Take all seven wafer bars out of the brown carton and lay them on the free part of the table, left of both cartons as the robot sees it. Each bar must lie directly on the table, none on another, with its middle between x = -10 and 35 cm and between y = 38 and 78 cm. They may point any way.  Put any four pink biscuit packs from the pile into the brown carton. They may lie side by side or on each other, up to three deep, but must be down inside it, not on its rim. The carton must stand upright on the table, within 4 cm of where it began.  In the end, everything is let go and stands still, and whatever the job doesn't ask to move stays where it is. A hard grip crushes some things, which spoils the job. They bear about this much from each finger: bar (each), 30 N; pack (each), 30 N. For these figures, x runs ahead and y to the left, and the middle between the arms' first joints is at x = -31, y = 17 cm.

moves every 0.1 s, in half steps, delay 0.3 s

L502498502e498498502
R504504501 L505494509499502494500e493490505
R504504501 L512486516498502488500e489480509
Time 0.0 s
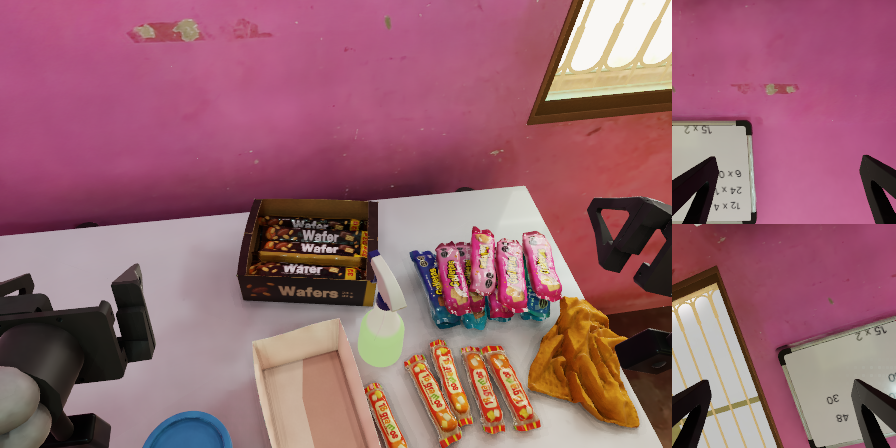C551 R569592325486539591406466500089e611635237 L441592308487537592401498487089e415631217

L519476525496504481500e482466516
L524476535493504477500e479456522
L526474546490504470500e476448527
L531474554486502466500e477440535
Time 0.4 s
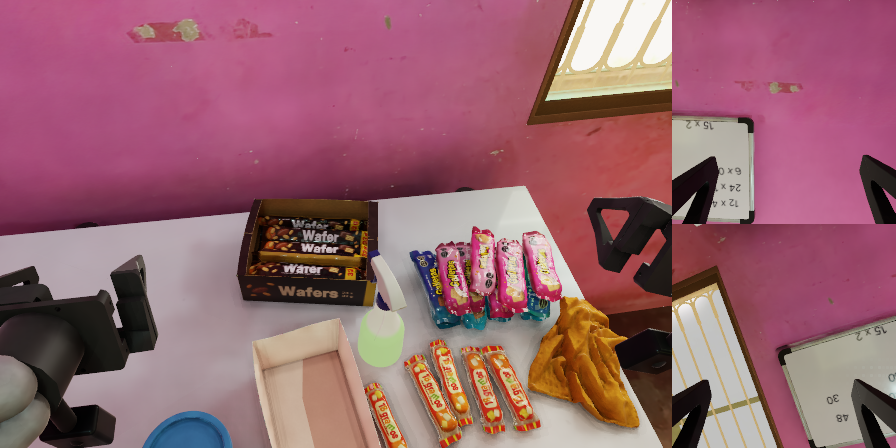C551 R569592325486539591406466500089e611635237 L443590310491538592401503489089e414628219

L534478563482500463500e478436546
L537486573477498463500e481432554
L538494583473494462500e486428563
L541502592469488460500e493428572
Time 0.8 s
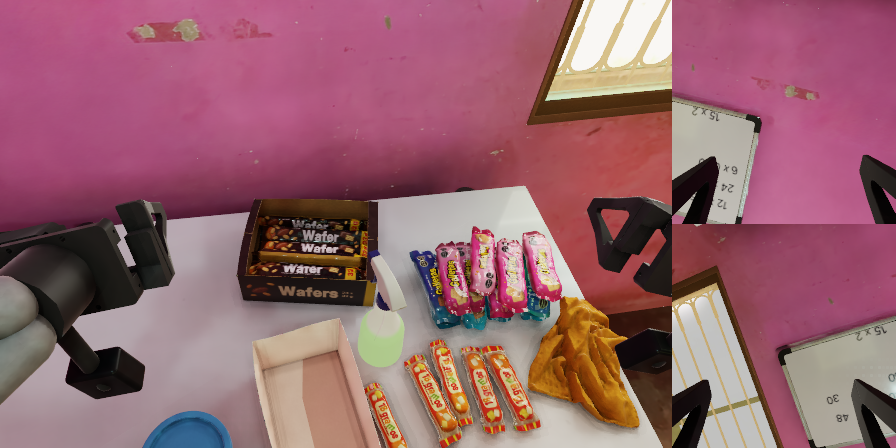C551 R569592325486539591406466500089e611635237 L448584319502544590404525490089e409618225

L542520598465484461500e502430581
L545534603460480463500e511434588
L545560605454476466500e518440595
L545580603451472472500e528446600
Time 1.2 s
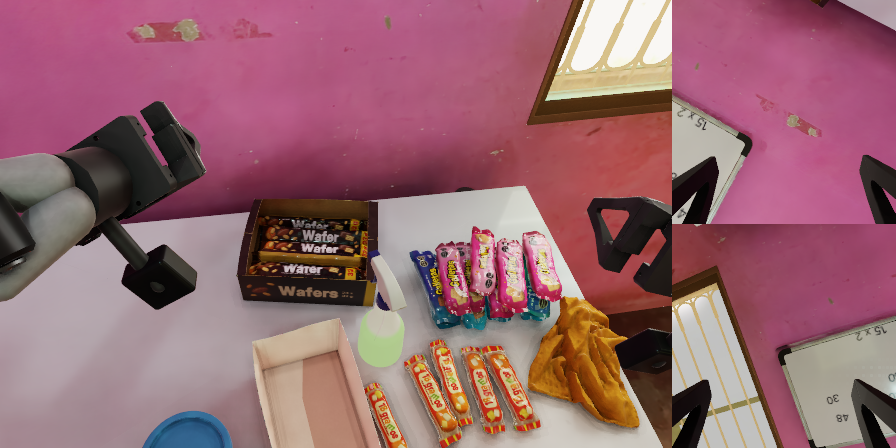C551 R569592325486539591406466500089e611635237 L455583336512558581416549478089e407605237

L546592595451470476500e536456599
L548604585450466480500e544464600
L545614574450462484500e550474597
L545622560451464490500e555482594
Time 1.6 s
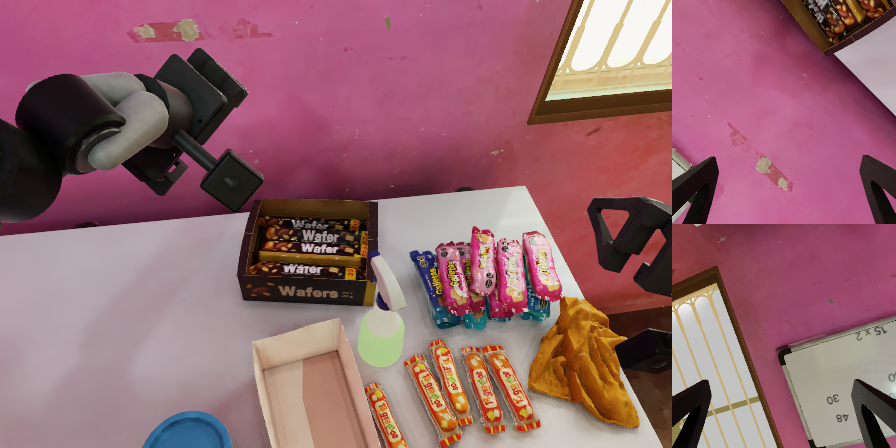C551 R569592325486539591406466500089e611635237 L463593356516575564436557448089e411593255

L543622546454464494500e560490586
L538620531458464499500e561498578
L536614519464466501500e560504570
L533604510467470504500e557508562
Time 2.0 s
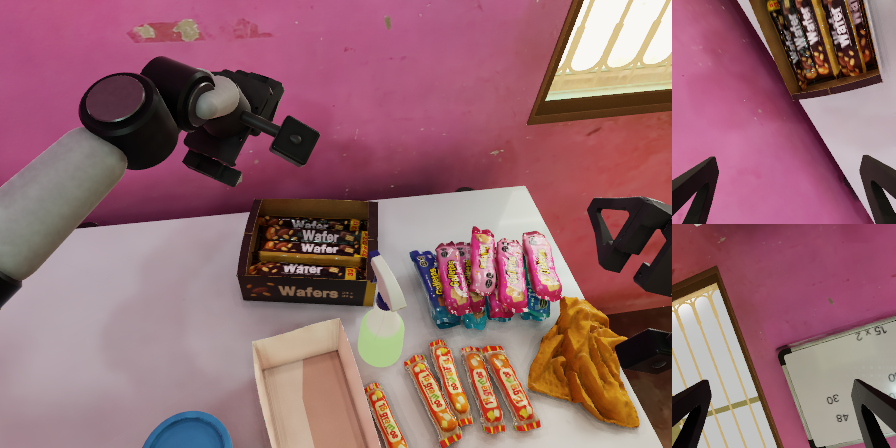C551 R569592325486539591406466500089e611635237 L470613371512591540461542418089e420588273

L528592504471472504500e554510553
L524578499475476505500e549510545
L519562494479480505500e540510533
L513546494485484504500e531510524
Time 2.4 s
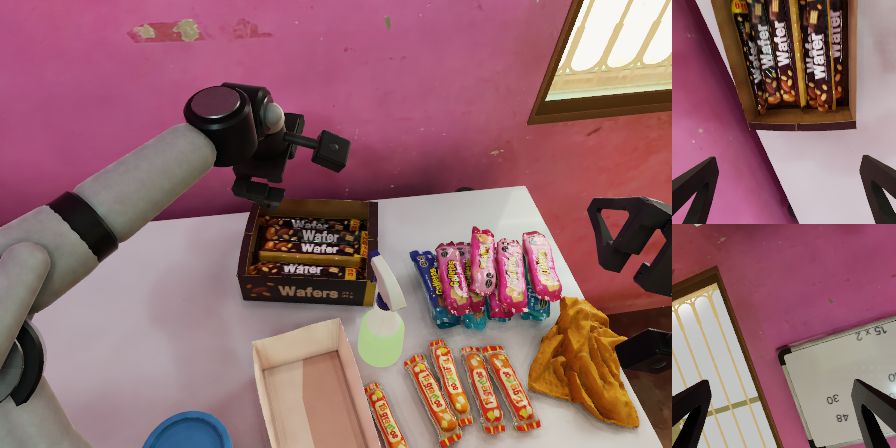C551 R569592325486539591406466500089e611635237 L477634376505598520482521404089e431589286

L509528495492490503500e518506514
L502514496496496501500e509504507
L498504498
L498504500
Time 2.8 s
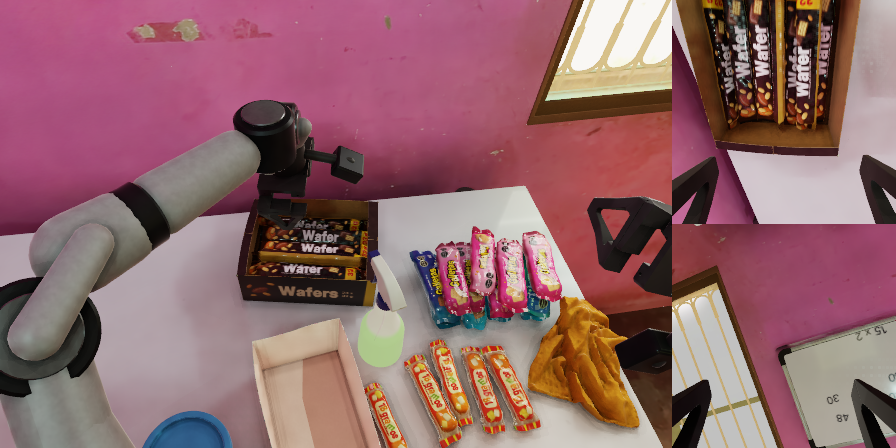C551 R569592325486539591406466500089e611635237 L480645375500600510493510401089e438590292

hold
hold
L498504498
hold
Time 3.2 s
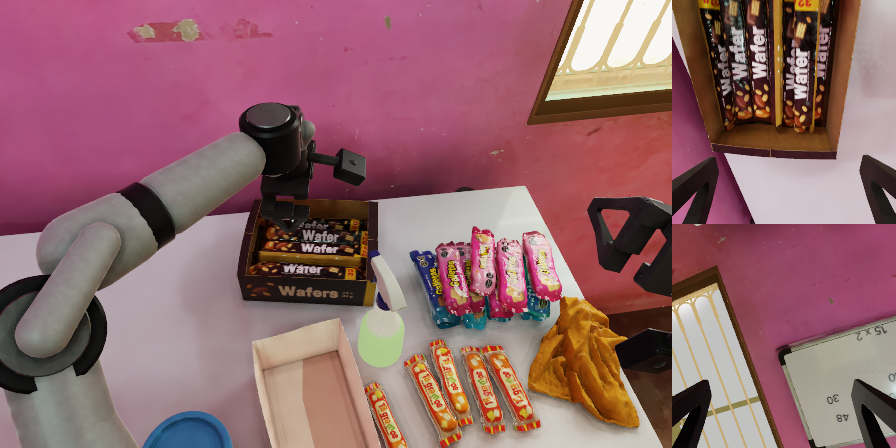C551 R569592325486539591406466500089e611635237 L480646375500600509494509401089e438590292

hold
hold
hold
L500510498500498500460
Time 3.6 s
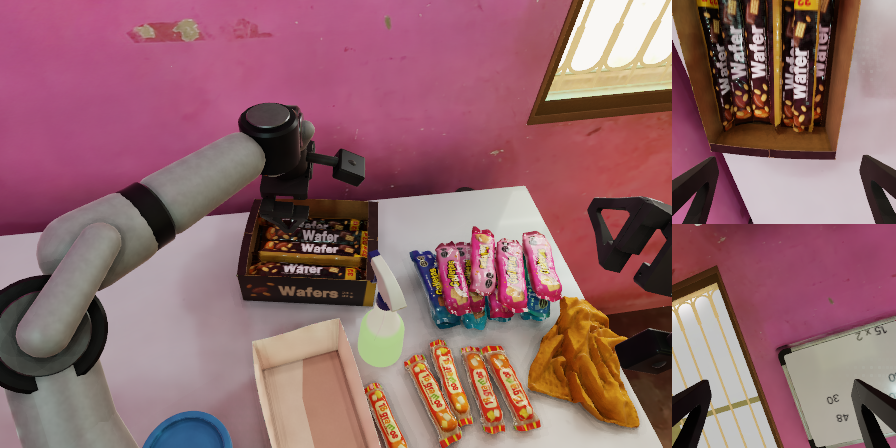C551 R569592325486539591406466500089e611635237 L480646375500600508494508401089e438591292

L501520496504498501460
L501538492508498503467
L504550486510500503487e493490495
L499534492506500501500e497480496
L498518498506500501500
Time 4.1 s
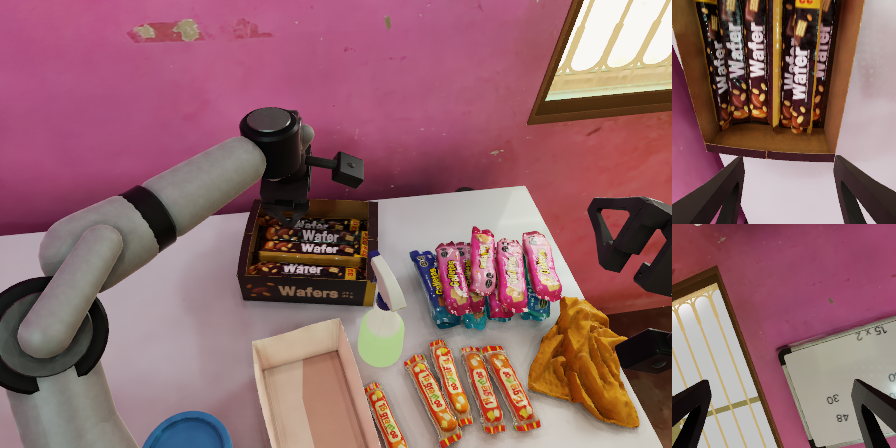C551 R569592325486539591406466500089e611635237 L480649375499600509497509400050e438591292

L501510504508500501500
L502520498508500501500
L505522495e502488500
L504518497e506482501
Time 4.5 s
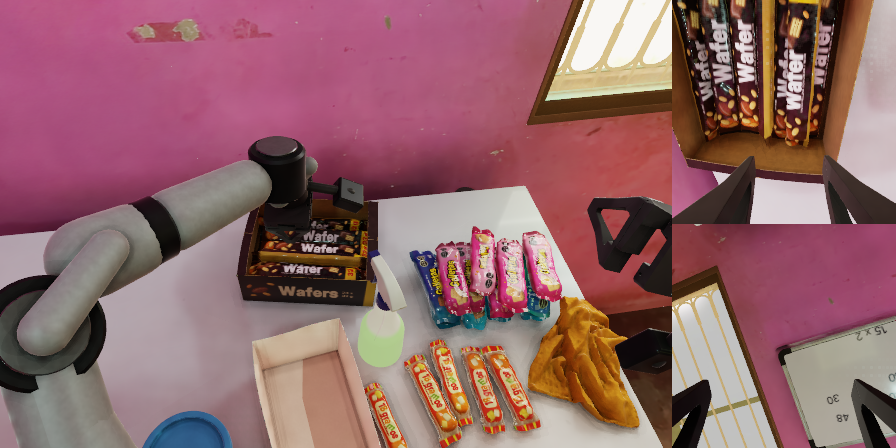C551 R569592325486539591406466500089e611635237 L479657373497599512498512401042e438591292

L502508502
L508506503
L510512501
L508514501
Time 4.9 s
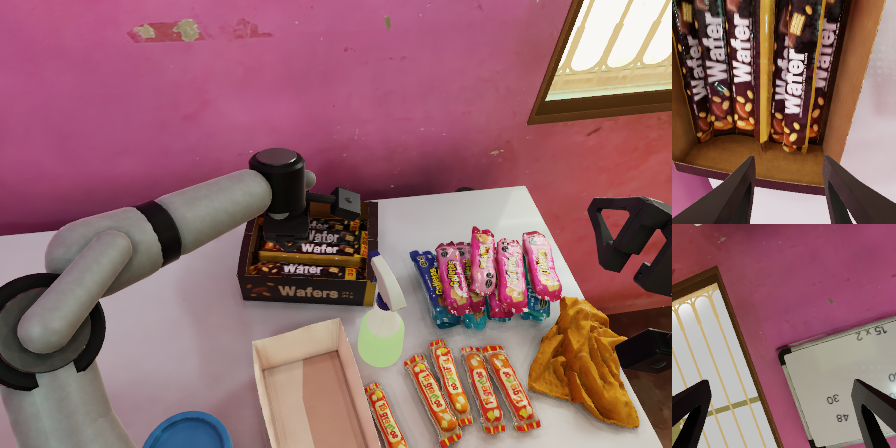C551 R569592325486539591406466500089e611635237 L478661372497599513500513401042e438590292

L508512499e506494503
L508506499e504490501
L506500499
L508494501
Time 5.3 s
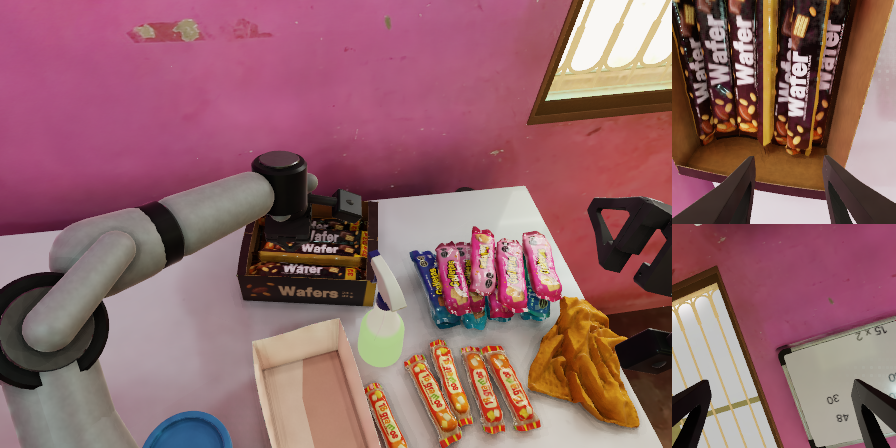C551 R569592325486539591406466500089e611635237 L479663373497599514499514401042e438590293

L510496501
L506498501
L504498501
hold
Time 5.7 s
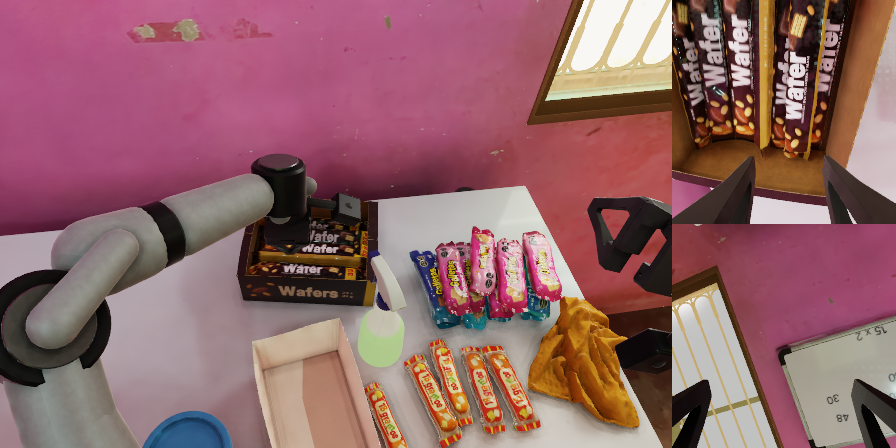C551 R569592325486539591406466500089e611635237 L479664373497599514499514401042e438590293

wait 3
L494496501e496498498
L476488501502496500500e487494490
L448476499502492500500e474486481
L419456502504488501500e462478467
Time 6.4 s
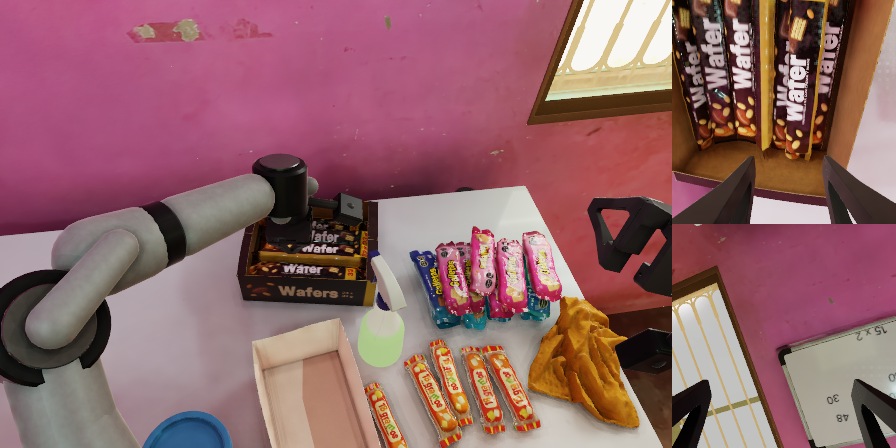C551 R569592325486539591406466500089e611635237 L479664373497599514498514401042e438590292

L393442501504484501500e451474455
L382436489502482498500e445474445
L378434478502482496500e438476434
L375434468503480492500e435482423
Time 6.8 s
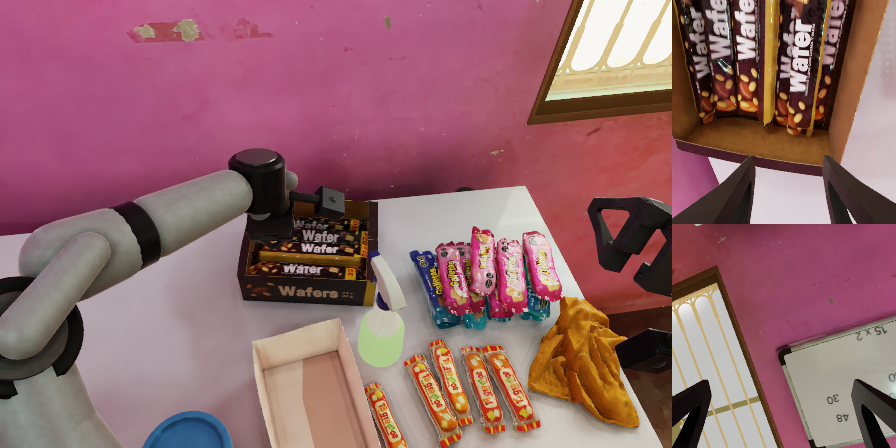C551 R569592325486539591406466500089e611635237 L470659373496599516502516401042e433587288

L381438457503482488500e434490415
L390442448504482484500e437500409
L407450440503484480500e441512406
L427460436503488476500e445526408
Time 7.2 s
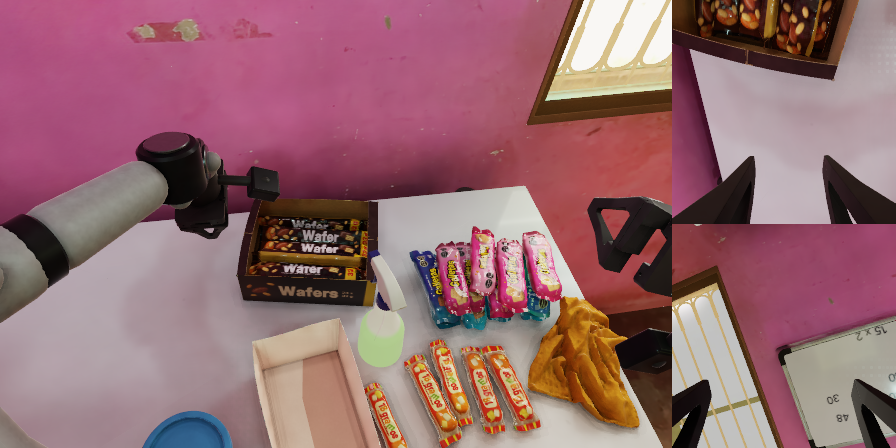C551 R569592325486539591406466500089e611635237 L446648368497598518514518403042e422584276

L448470437506494472500e453538411
L469478440506498470500e458552418
L493480447506502469500e467562429
L512482453508506469500e475568440
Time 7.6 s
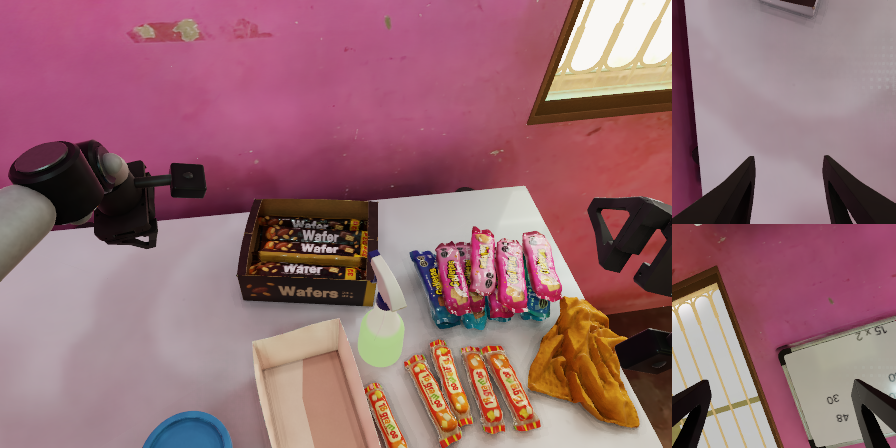C551 R569592325486539591406466500089e611635237 L429640356508598520524517405042e411587258

L527486459508510469500e482572451
L541486467510512471500e488574464
L546486474509514473500e495570475
L552498474505516474500e496568485
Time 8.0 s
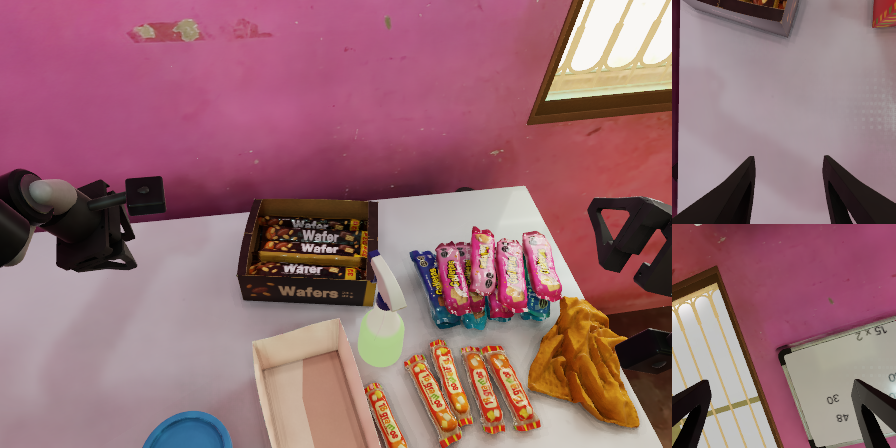C551 R569592325486539591406466500089e611635237 L428637346528593523525516405042e405598245

L551488482507516479500e501566494
L545460494514514484500e504550501
L531468496511510489500e504532501
L519490494503506492500e504522501
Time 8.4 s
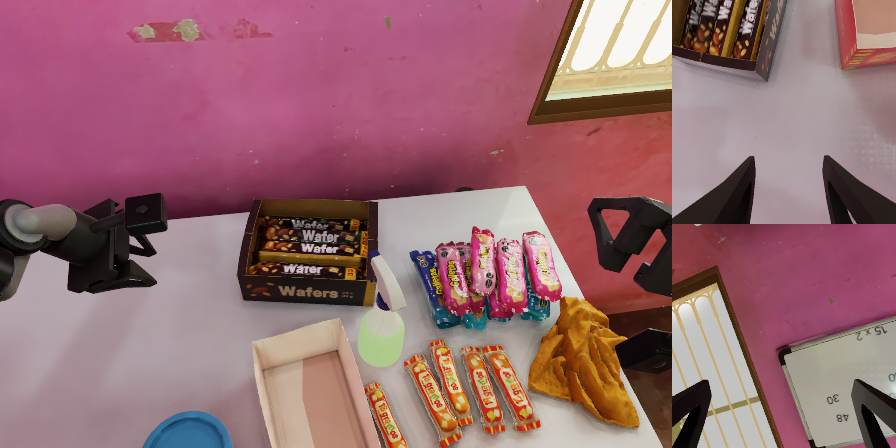C551 R569592325486539591406466500089e611635237 L437637340546586523519516403042e404610240

L508498497e502510500
L502500496
hold
hold
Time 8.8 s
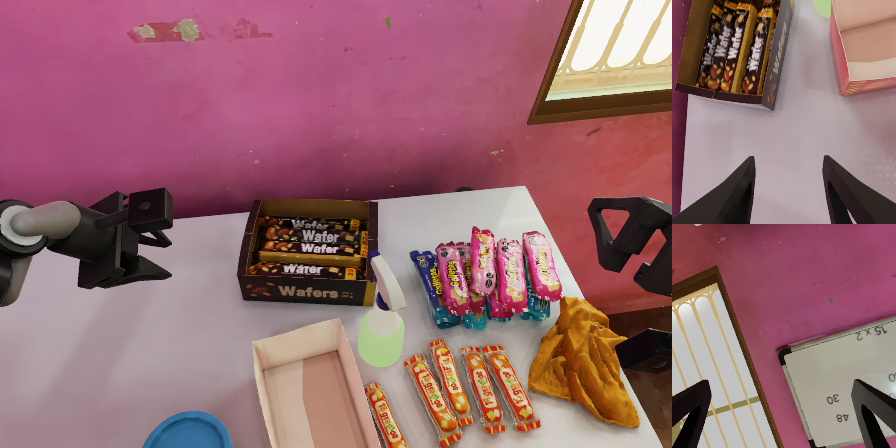C551 R569592325486539591406466500089e611635237 L443632340553581526514522404042e404617240

hold
hold
hold
L507506507499500504500
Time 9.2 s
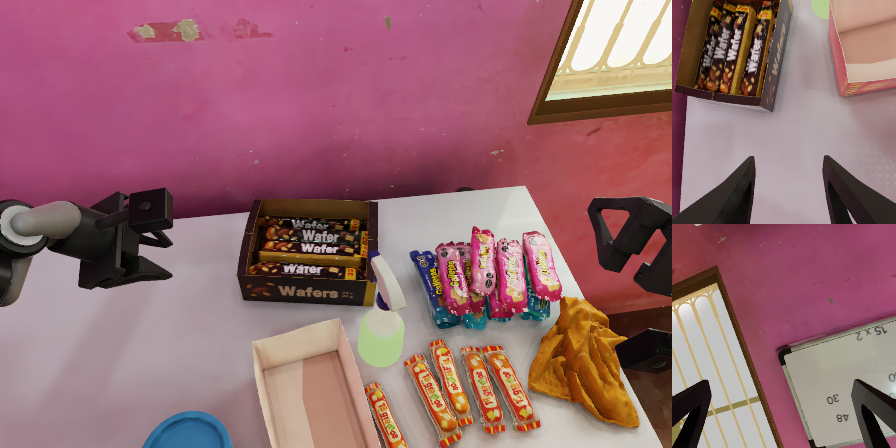C551 R569592325486539591406466500089e611635237 L443632340553581526514522403042e404617240

L516510514499502508500
L529516528496502516500
L534516537497502520500e518270535
L535510539499502524500
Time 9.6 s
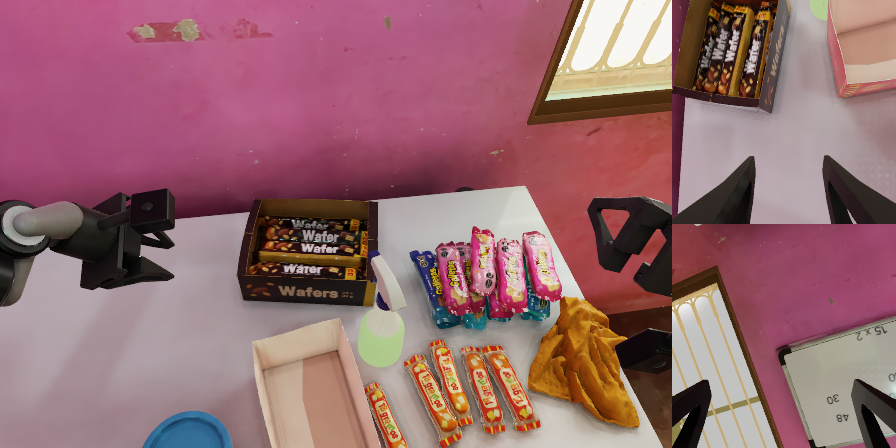C551 R569592325486539591406466500089e611635237 L444633340553581525513521403042e404614241

L528514546498500528500e568298569
L534536551492498529500e575362588
L545554542487502527500e572416596
L540552537489502523500
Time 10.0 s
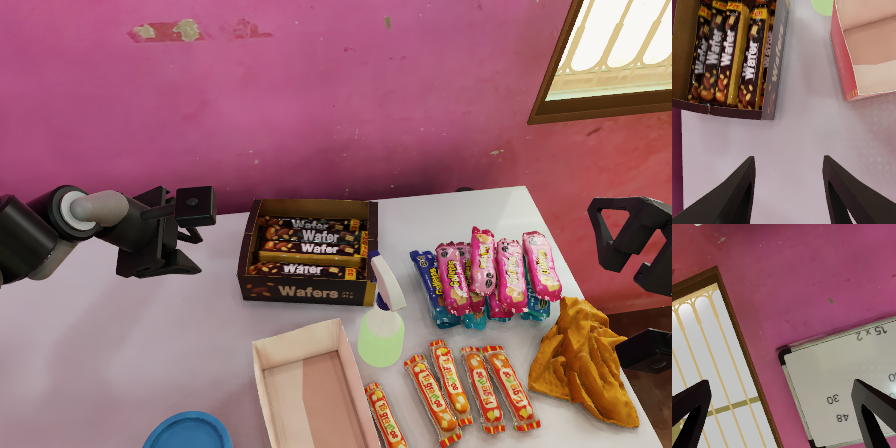C551 R569592325486539591406466500089e611635237 L451635346545586523509521403042e407587247

L533538539494500519500
L533534541494500519500
L535530541495500522500
L533532542495500522500
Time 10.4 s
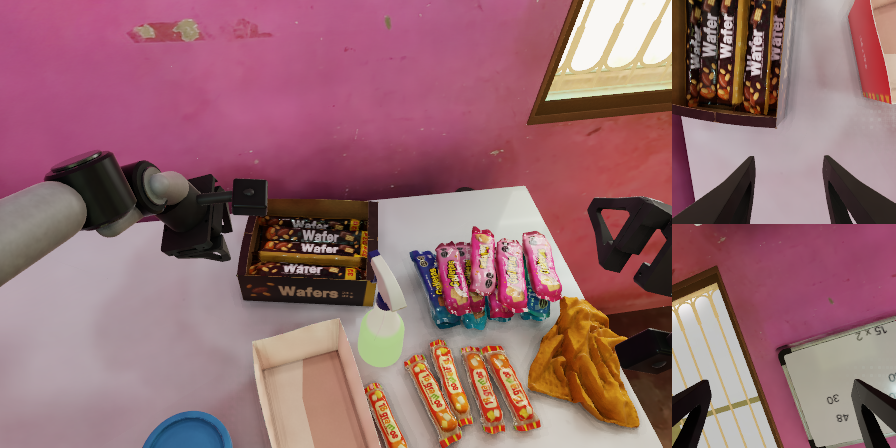C551 R569592325486539591406466500089e611635237 L459642354530594517504517402042e420569263

L537532541495500520500
L537530541495500520500e548522563
L539530541495500522500e545534560
L538534537494502519500
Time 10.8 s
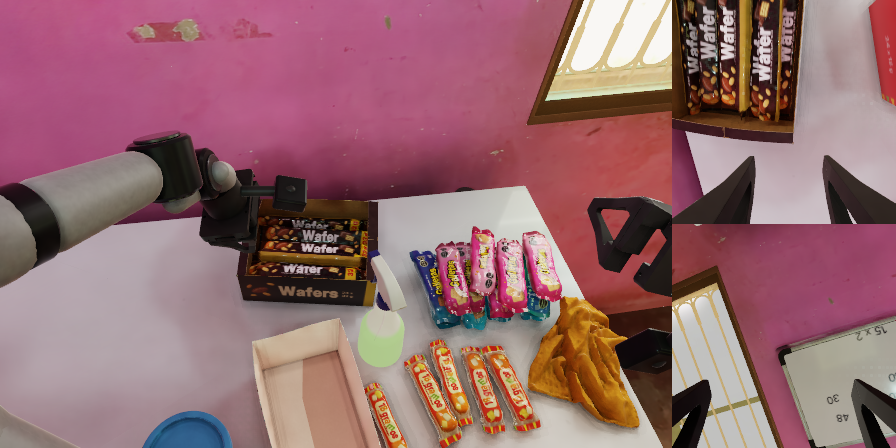C551 R569592325486539591406466500089e611635237 L467647361517598514501514401042e431566275

L534536533492502517500
L524524519495500511500
L515528512497498506500e491562523
L507534509e488566519
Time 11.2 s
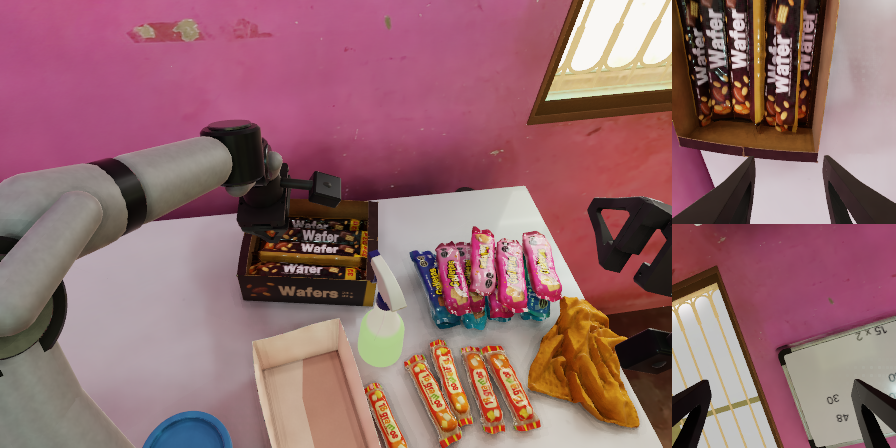C551 R569592325486539591406466500089e611635237 L474652369504599511498511401042e440571286

L513534510498498502500
L505524507
L503520504
L504518502
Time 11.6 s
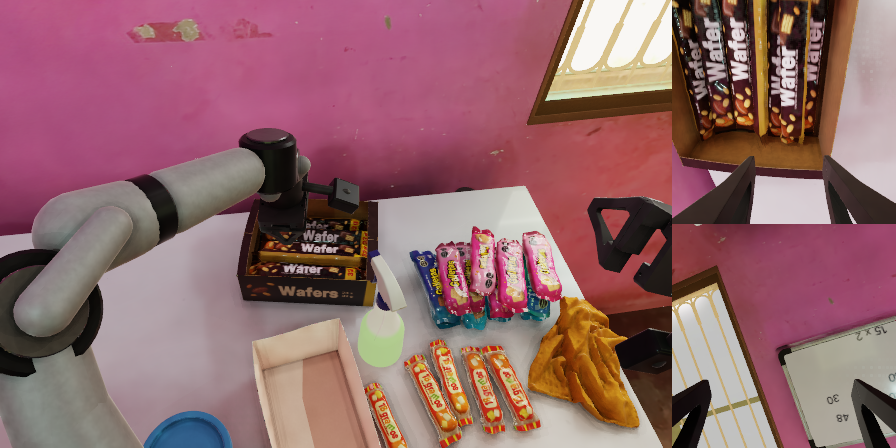C551 R569592325486539591406466500089e611635237 L478657371499600509496509400042e440582291

L504516502
L503516504
L503514504
L504516502
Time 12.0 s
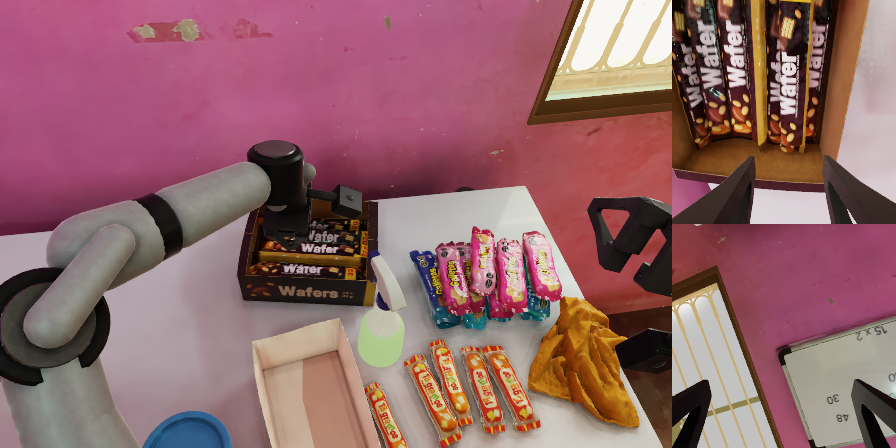C551 R569592325486539591406466500089e611635237 L479661372498600508496508400042e438590293

L500512500
L500504502
L499498504
L499496504
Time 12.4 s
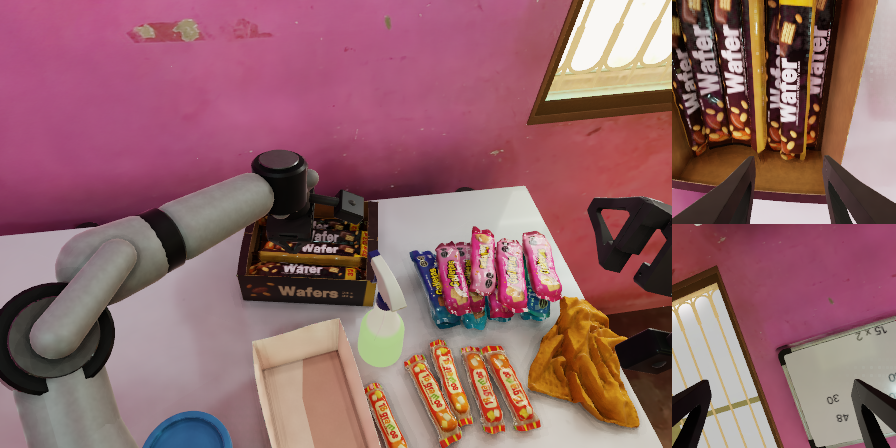C551 R569592325486539591406466500089e611635237 L480664372498600508496508400042e438595293

L498498504
L498498504
hold
hold
hold
